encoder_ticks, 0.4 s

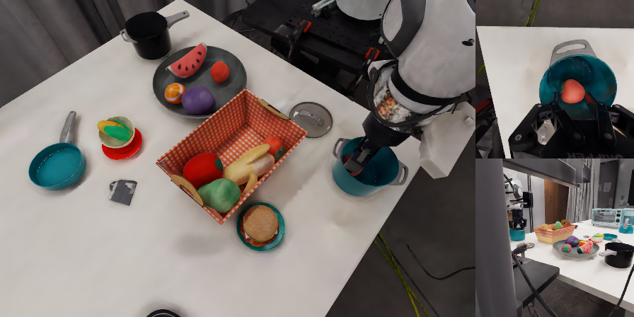R joints 14 26 7 -135 -9 161 126, 464 188 57, 0 0 -100, 99 -12 0, 54. Camera 811 119 550, -37 -26 -89, -56 83 0
2208,2339,2123,509,1942,3876,3477,54

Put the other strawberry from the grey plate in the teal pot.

2205,2298,2133,491,1951,3855,3476,54
